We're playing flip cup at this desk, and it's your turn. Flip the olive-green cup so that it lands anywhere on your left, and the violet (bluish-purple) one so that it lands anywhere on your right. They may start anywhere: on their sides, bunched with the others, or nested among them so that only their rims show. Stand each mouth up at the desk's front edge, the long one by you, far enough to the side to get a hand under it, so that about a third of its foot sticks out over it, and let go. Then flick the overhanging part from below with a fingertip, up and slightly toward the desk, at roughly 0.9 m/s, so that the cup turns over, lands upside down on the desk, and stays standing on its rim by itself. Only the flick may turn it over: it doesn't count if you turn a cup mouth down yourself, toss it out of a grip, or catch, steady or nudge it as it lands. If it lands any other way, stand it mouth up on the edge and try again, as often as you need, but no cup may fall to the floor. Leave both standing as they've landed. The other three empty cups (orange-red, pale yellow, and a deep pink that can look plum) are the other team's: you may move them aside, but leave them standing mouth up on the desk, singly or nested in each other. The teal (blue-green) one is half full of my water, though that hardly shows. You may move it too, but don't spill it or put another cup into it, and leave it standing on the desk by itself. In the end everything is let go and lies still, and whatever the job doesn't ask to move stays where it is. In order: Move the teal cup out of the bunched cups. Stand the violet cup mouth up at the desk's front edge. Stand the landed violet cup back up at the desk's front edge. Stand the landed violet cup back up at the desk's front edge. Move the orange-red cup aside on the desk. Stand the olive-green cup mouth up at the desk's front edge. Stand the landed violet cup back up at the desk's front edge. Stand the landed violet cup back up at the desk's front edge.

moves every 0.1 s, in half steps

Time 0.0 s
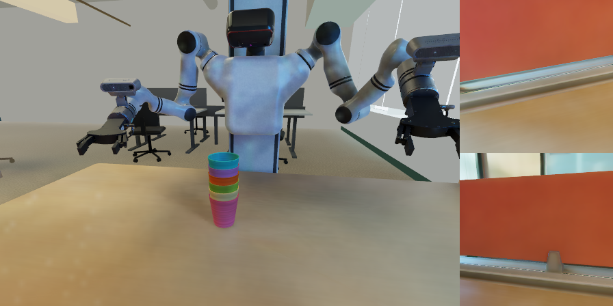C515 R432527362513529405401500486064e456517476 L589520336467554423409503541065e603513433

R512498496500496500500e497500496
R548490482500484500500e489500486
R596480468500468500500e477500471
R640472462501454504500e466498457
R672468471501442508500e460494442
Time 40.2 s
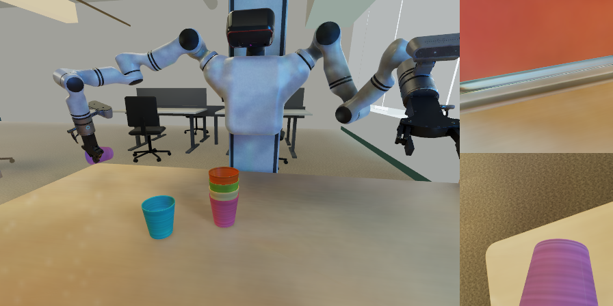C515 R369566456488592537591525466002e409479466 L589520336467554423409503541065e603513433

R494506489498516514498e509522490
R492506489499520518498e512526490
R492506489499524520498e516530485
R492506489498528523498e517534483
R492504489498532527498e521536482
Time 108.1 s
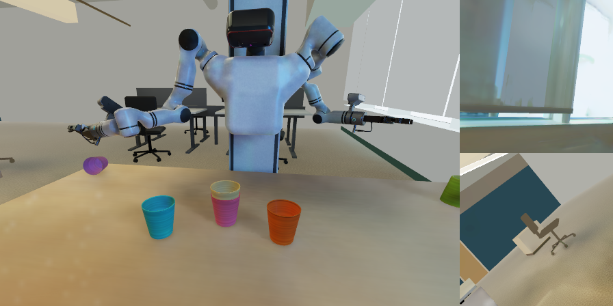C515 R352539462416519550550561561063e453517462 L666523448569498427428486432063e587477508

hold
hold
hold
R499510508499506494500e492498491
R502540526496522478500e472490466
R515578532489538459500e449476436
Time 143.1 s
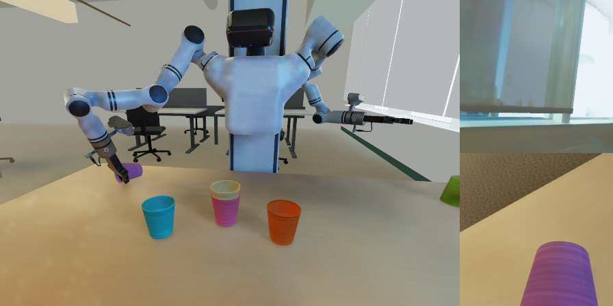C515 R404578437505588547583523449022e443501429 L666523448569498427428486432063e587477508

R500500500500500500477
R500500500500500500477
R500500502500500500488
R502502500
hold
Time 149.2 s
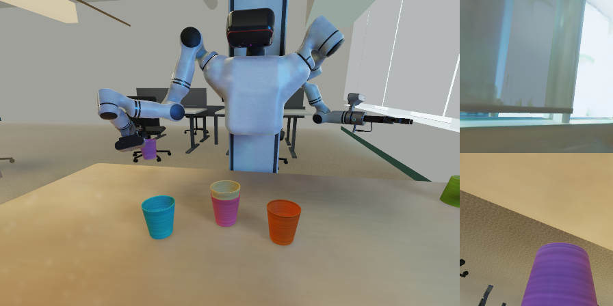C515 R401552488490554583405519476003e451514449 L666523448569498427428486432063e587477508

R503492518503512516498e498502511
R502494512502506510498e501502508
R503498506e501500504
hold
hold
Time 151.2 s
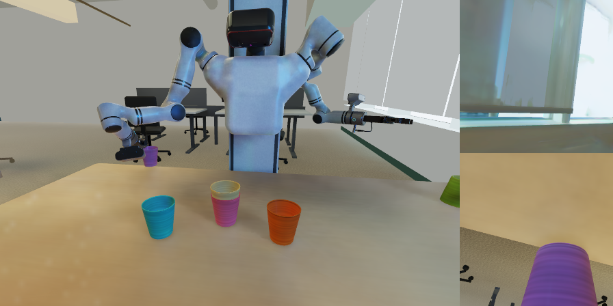C515 R401561489490552585403513480003e452515450 L666523448569498427428486432063e587477508

R500510498
R500504498
hold
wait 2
R498502498500498500540
R500502498500498500540
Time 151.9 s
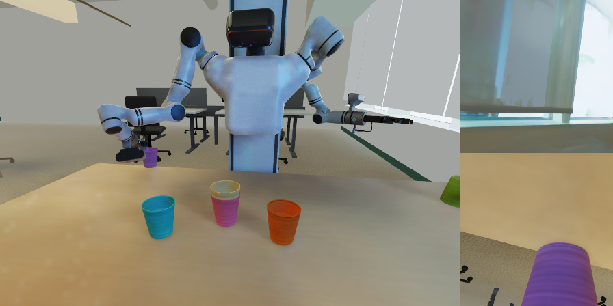C515 R401562489490552585403513480020e452515450 L666523448569498427428486432063e587477508

R500500500500500500540
R498498500500500502534
R498498500500500502521
R498500500500500500510
hold
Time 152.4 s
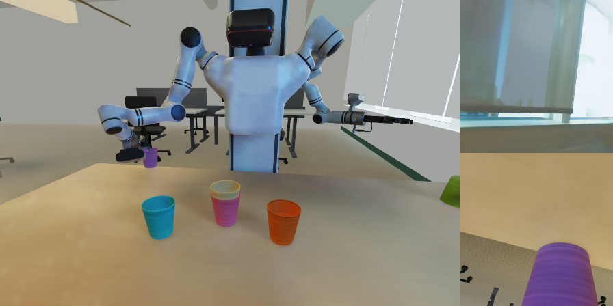C515 R401562489490552585403513480063e452515450 L666523448569498427428486432063e587477508

hold
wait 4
R503488483
R505474469
R504468461
R502468463
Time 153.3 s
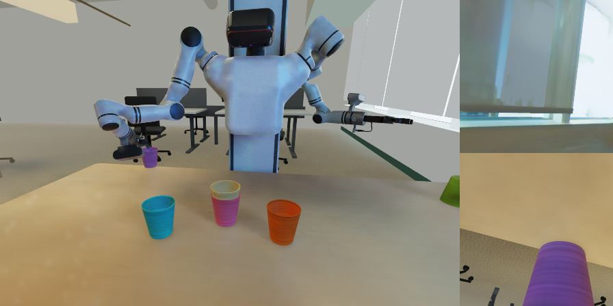C515 R402558484490552585403514480063e451514447 L666523448569498427428486432063e587477508

R504460497
R505450532
R511450553
R511452553e519510519
R508472533e517506503
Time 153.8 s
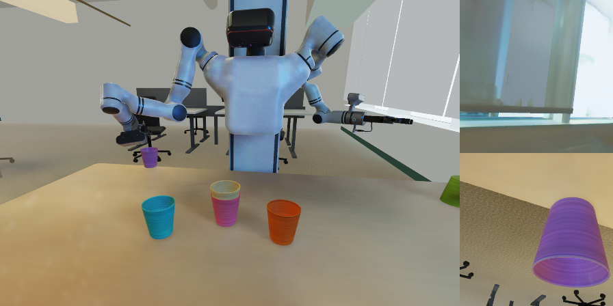C515 R403547490489553584403514479063e453515450 L666523448569498427428486432063e587477508

R504492512
hold
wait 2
R497496507504498501500e501502504
R481484521512492500500e498502514
R460470541522484496500e494504527
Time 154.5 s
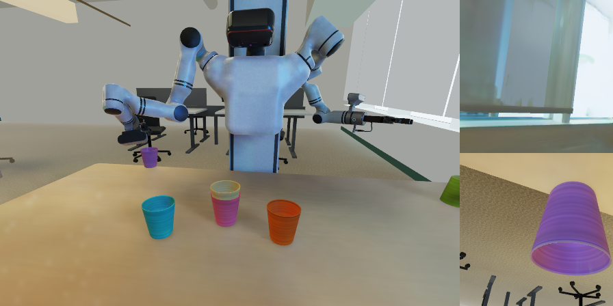C515 R401544494486548587404515476063e454516453 L666523448569498427428486432063e587477508

R443452558534476494500e493506544
R429436571545470492500e493506558
R421424574555466487500e496504572
R415416571565462479500e497500582
R413412563574458471500e503496593
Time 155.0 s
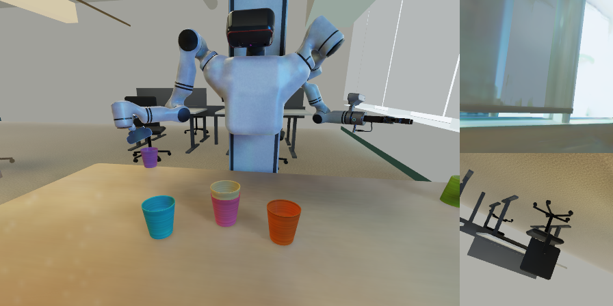C515 R380526509460509591419544460063e453516469 L666523448569498427428486432063e587477508

R417420550581458464500e511490600
R425434537586462457500e517482601
R435458523591464448500e523476600
R448488515592466442500e531468600
R466524516591470438500e536460595
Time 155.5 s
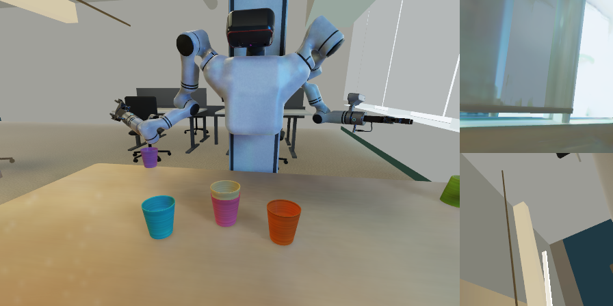C515 R363516513428475564458590489063e457512491 L666523448569498427428486432063e587477508

R487554518592472434500e541454588
R511580529588476433500e546450580
R534598543583478436500e546448569
R553604552575482437500e546448557
R567602560565486440500e544450547
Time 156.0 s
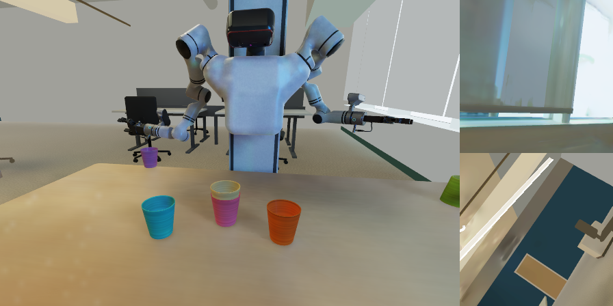C515 R369541520404495527513578561063e469499511 L666523448569498427428486432063e587477508

R575592560554486448500e539456538
R573574559544490458500e531462529
R561552547531494468500e523472518
R537530526519496481500e514482512
R514510512507498493500e507492505
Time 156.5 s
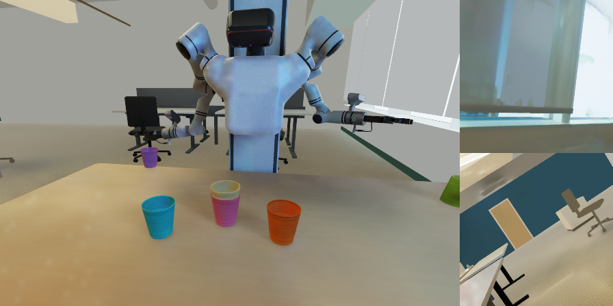C515 R383556531404516522527551582063e476491516 L666523448569498427428486432063e587477508

hold
hold
R501500504
R501500504
hold
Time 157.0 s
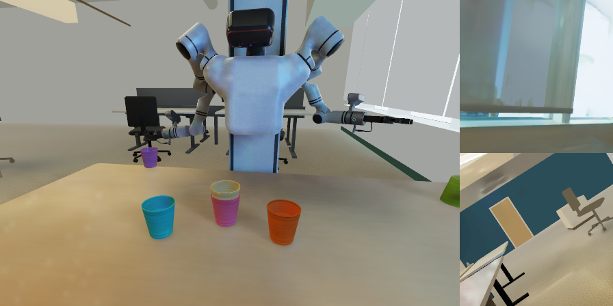C515 R383556531404517521527551582063e476491516 L666523448569498427428486432063e587477508

R508532476510488488500e498500500
R540610422532460458500e494504499
R596694370553428430500e489506498
R658726366564408420500e485508496
R685696404559408429500e487508496
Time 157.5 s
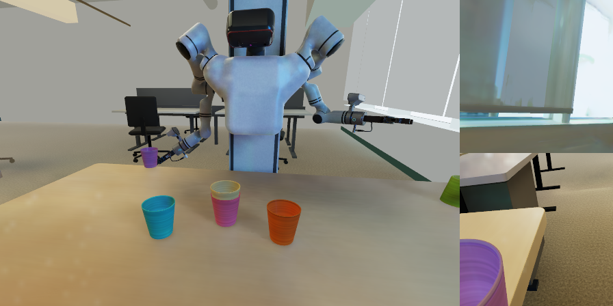C515 R408595508421560487490507599063e474492516 L666523448569498427428486432063e587477508

R638620455539436453500e491504497
R557546488517474481500e494500501
R508508497504494497500
hold
hold
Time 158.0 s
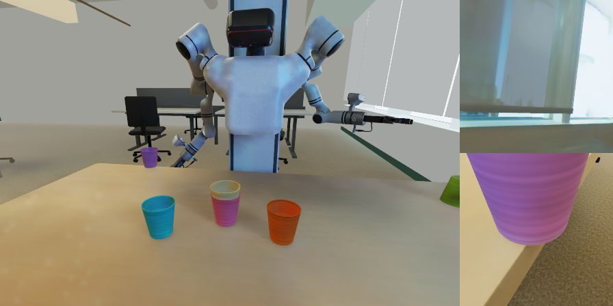C515 R420605504433572481470498595063e473492516 L666523448569498427428486432063e587477508

hold
R477472494493502509500e503492506
R420394481475506531500e509470519
R364288464454506554500e518442534
R354204451445498570500e523420541
R422306470469494544500e516448524
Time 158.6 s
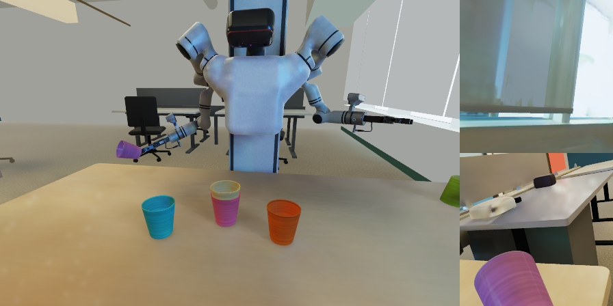C515 R395562496413534465470518594063e476482522 L666523448569498427428486432063e587477508

R455304463470484539500e517448519
R470266442463476545500e521440519
R482296454474478541500e515448516
R505426479492488513500e507476507
R501486496
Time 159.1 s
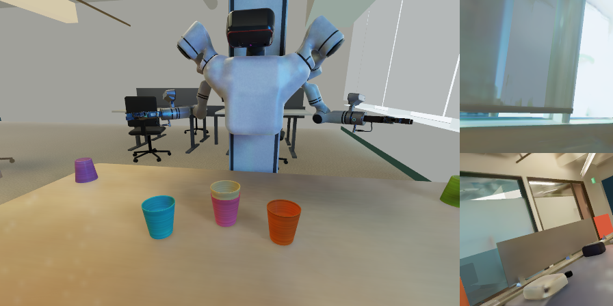C515 R390524487414503450452526584063e479472525 L666523448569498427428486432063e587477508

hold
hold
hold
hold
hold
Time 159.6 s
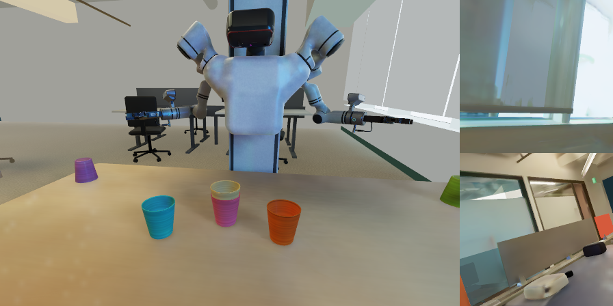C515 R390524486414503449452526584063e479472525 L666523448569498427428486432063e587477508

hold
hold
hold
hold
hold
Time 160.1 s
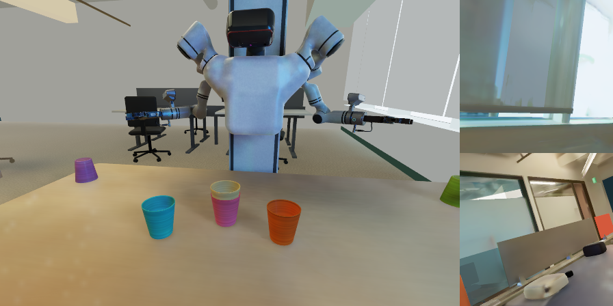C515 R390524486414503449452526584063e479472525 L666523448569498427428486432063e587477508

hold
hold
hold
hold
hold
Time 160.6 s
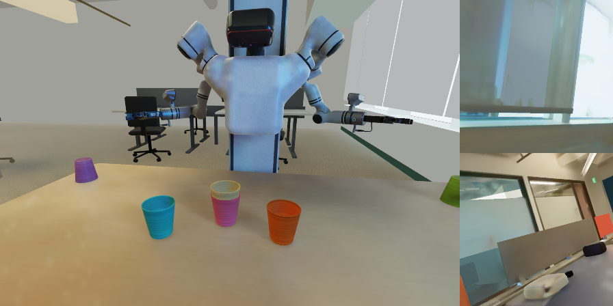C515 R390524486414503449452526584063e479472525 L666523448569498427428486432063e587477508

done
